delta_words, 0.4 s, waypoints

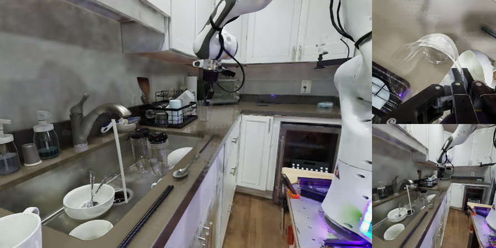R 104 119 960, -8 98 18, 14 19 -97, 7. Camera 278, 0 23 97, 100 0 0

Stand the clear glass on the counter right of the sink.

R left 2 down 27 away 43 tipaway 2 ccw 1 tipleft 1 close 7
